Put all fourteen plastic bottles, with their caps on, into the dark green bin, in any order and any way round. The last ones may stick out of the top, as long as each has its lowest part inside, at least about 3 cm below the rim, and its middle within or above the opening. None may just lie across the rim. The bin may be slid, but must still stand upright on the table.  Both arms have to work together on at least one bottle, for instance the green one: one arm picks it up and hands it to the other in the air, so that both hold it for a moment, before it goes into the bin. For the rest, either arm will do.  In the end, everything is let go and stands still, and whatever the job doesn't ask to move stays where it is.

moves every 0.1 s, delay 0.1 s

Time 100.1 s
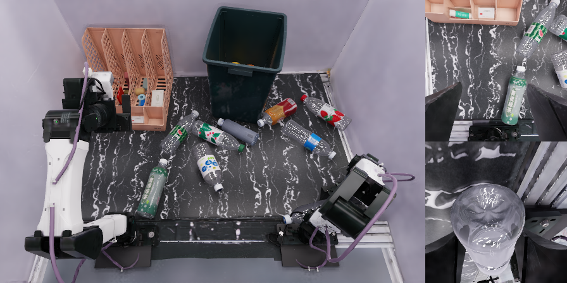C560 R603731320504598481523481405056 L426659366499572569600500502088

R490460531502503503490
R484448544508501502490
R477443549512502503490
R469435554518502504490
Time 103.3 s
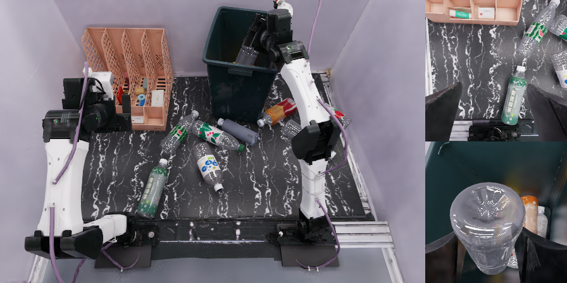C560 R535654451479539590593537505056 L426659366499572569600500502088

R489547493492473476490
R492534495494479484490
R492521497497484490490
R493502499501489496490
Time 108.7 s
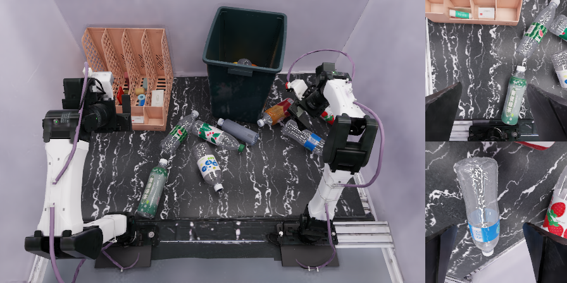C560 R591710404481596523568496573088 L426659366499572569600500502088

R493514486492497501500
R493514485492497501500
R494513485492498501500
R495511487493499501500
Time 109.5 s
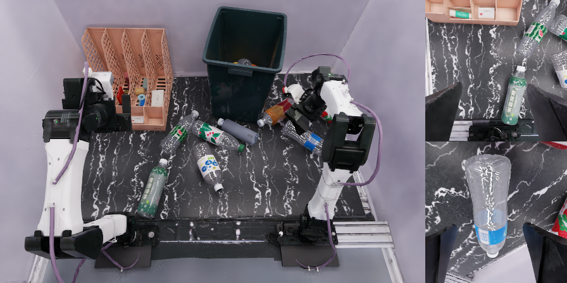C560 R589713401481597515566501575088 L426659366499572569600500502088

hold
R500498502
R500499502
R500499502
R500499502
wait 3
R498511503
R495523505501499500500
R493539507
R491552509
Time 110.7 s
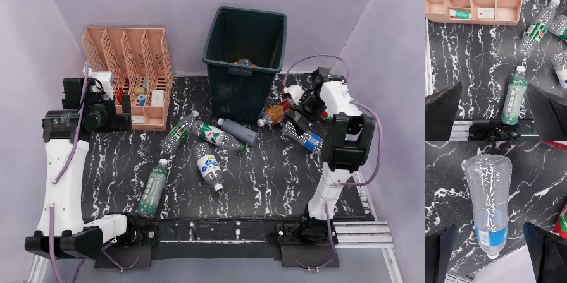C560 R589716401480597515566502575088 L426659366499572569600500502088

R491548511
R494539513503500500500
R497521513505501500500
R499509511505502500500
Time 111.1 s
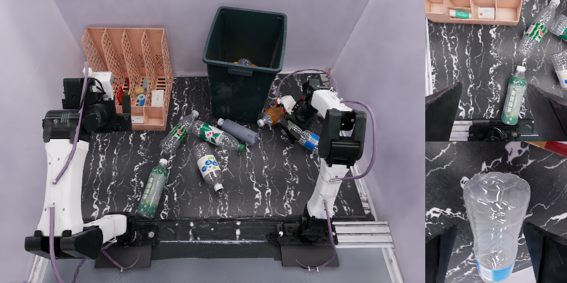C560 R586730401480597512564504577088 L426659366499572569600500502088

R499503508504502500500
R499502504
R499503502
R499503501
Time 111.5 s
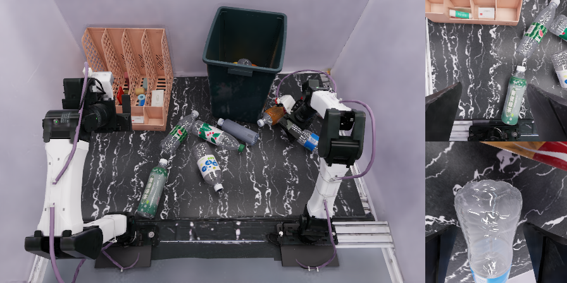C560 R586731403480597515564501576088 L426659366499572569600500502088

R499502501
hold
R499500501500500500460
R499500500500500500460
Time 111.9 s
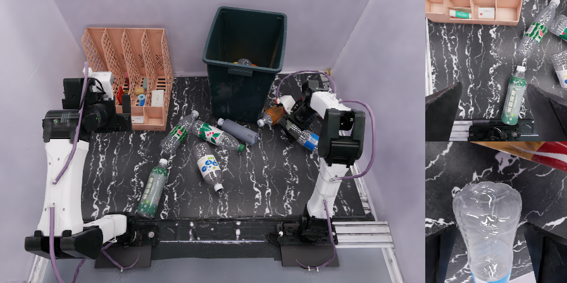C560 R586732403480597516565501576084 L426659366499572569600500502088

R500500499500500500460
R500500499500500500460
R500500499500500500460
R500500499500500500460
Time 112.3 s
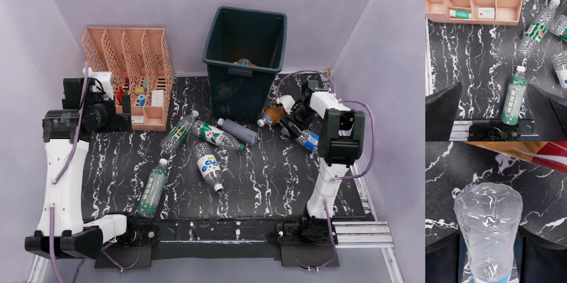C560 R586732404480597516566501576053 L426659366499572569600500502088

R500492496498500500490 L504504502498497496500
R500485492496501501490 L509507503495494493500
R502463493498505501490 L521517510489488487500
R504441496500509501490 L531525516484483482500
R508413508510516502490 L545533524480477480500
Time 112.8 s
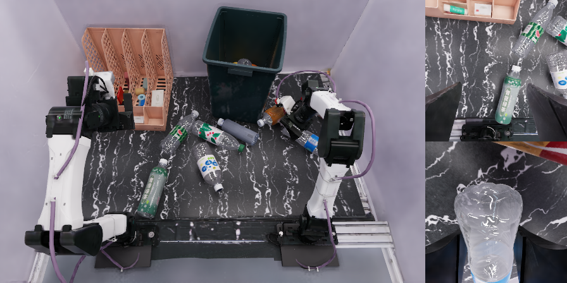C560 R586730402480597513567504574053 L429662368501576565600493507088

R510391516518521502490 L551537528478472480500
R511379520526523501490 L555538530479467483500
R510377521529523501490 L556539530480464486500
R505383521531521501490 L556539530484461490500
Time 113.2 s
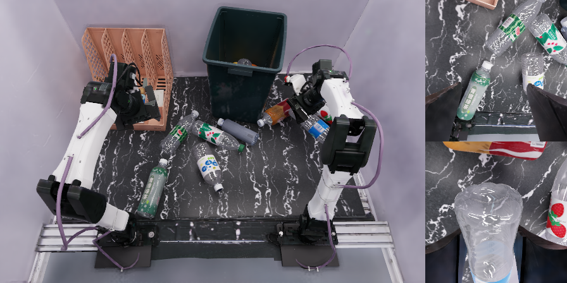C560 R587703408482593533578493563053 L446675378504588547594481529088

R502387521532519501490 L556538530487460492500
R499389521534518502490 L555540530491459495500
R497385522537517503490 L554541530494458497500
R490380524540515504490 L555542532498460498500
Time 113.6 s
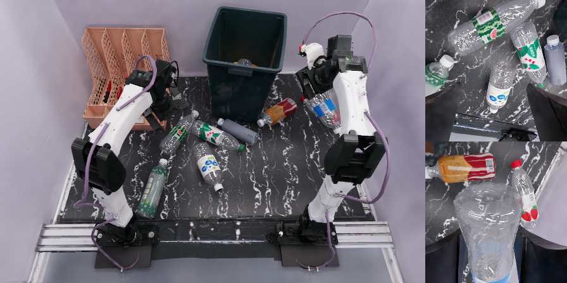C560 R587673414487579560587480544053 L466688388499594534578480559088

R487374524543513506490 L556542533500461497500
R482372523545511508490 L546542533502468497500
R481371520546510510490 L535541533503473496500
R478370517547508512490 L515534523502482499500
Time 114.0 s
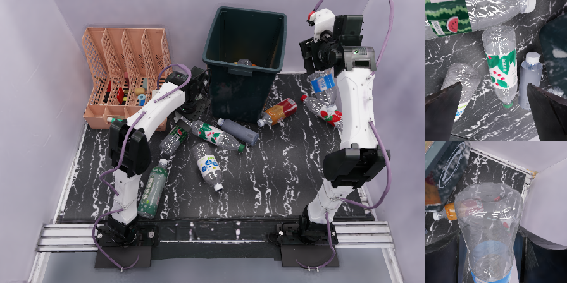C560 R581644422490554584592474528053 L485704398493595529557480580088

R476367514548507515490 L502526515502489501500
R474368511549505519490 L496512508502494502500
R473370510548504524490 L494505504502497503500
R466391516543502531490 L492505500500497504500
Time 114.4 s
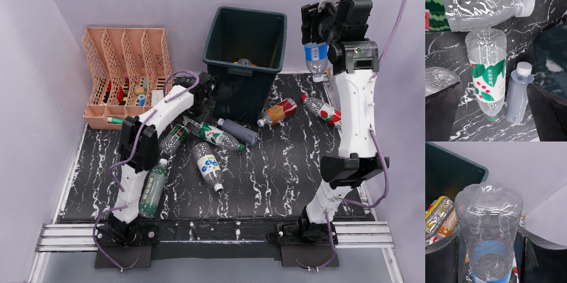C560 R569608426487510599597480515053 L489711403493595530548477585088

R459409521537500537490 L491505498499498504500
R451460533520499538490 L491506497499498504500
R448498541507498537490 L491506497499498504500
R455537543493500528490 L492505497499498504500
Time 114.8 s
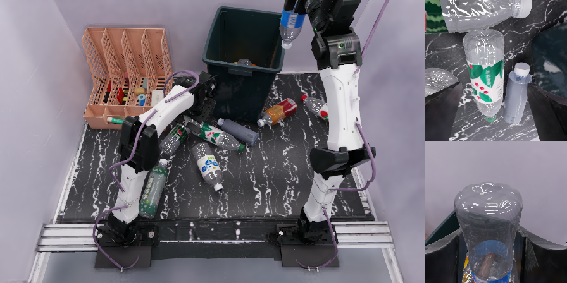C560 R554594433484485598598504517053 L489711403492595530548477585088

R464559542485502519490 L494502498499498503500
R474568535482504511490 L496500499
R479572529481505505490 L497500498
R485576522479505501490 L498500498
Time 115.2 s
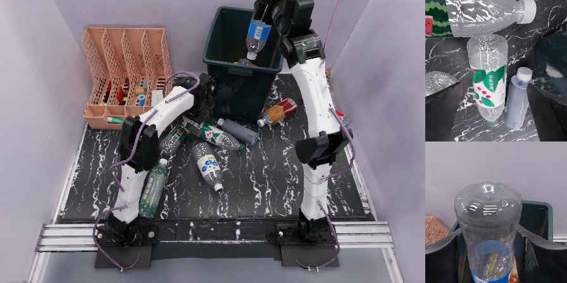C560 R539616447482502598596524517053 L488712403489595530547478586088

R487583521478505498490
R494590519476504495490
R500593517475504494490
R506584513477504494490
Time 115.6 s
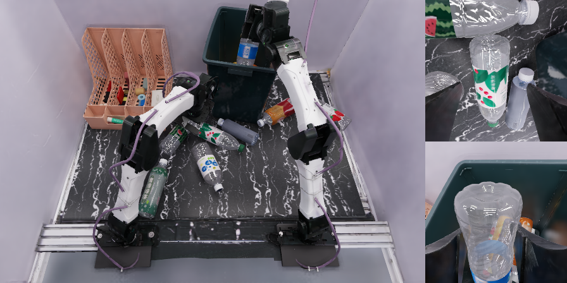C560 R533646453484529594597524509053 L487712402488595529547479586088

R509574509480504494490
R510548507487504496490 L501499502
R509524506494503497490 L501499502
R509502504500503499490 L501499502
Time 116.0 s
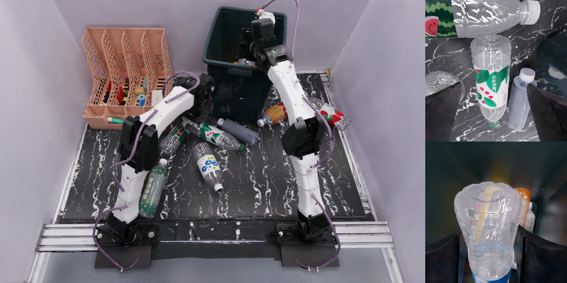C560 R533669454487548587598520504053 L487712402488595529547479586088

R509492503502503500490 L502499501
R509490502503503500537
R509490502503503500537
R509490502503503500534
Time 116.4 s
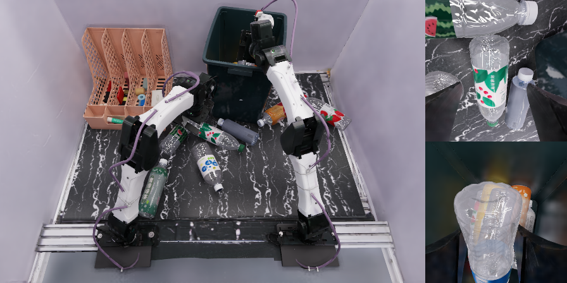C560 R533672455487551585598519503085 L487712402488595530546479586088

R509485503504503500500
R508483503505503500500
R508483503505503500500
R506485502504502500500
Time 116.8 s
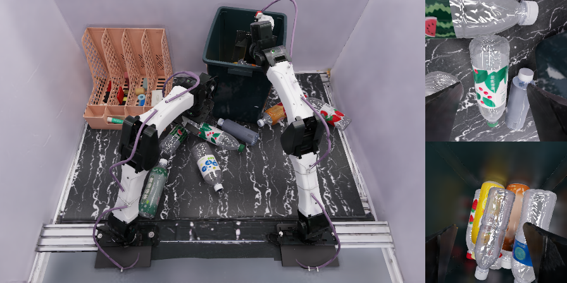C560 R534672455488551585598519502089 L487712402488595529546479586088

R504486501504501500500
R501486501504500501500
R500489500
R499491499
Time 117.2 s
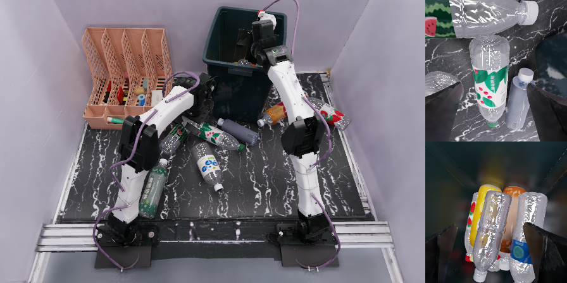C560 R535670456490549587598519501089 L487712402488595529546479586088

R500494499
hold
R500505500
R499510500
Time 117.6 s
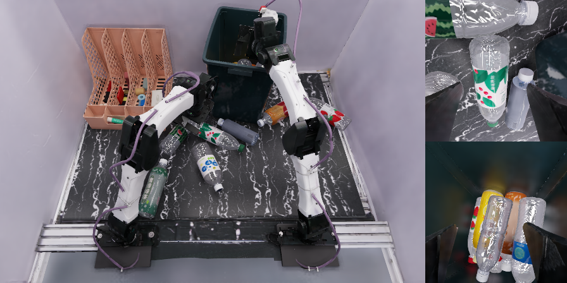C560 R535666455489545588598520502089 L487712402488595529546479586088

R499510500497500499500
R499510500497500499500
R499509500
R499508500
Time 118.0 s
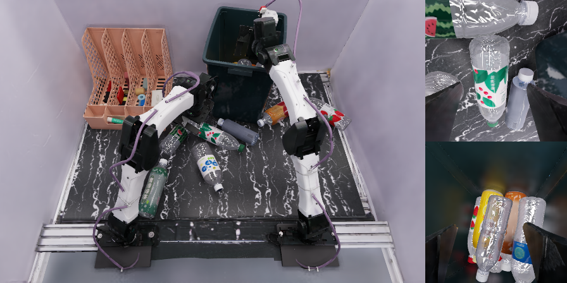C560 R535666455489546588598520502089 L487712402488595529546479586088

R499507501
R499507501
R499509502
R499511502
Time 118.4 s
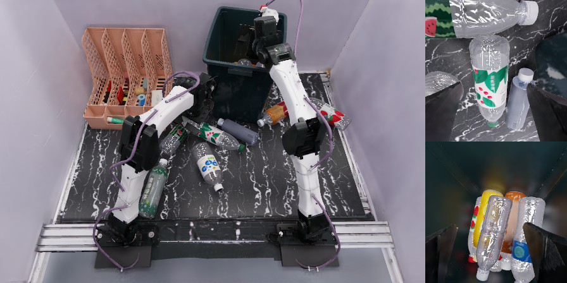C560 R535665455489546588598520502089 L487712402488595529546479586088

R499511502
R499507501
hold
R500494499
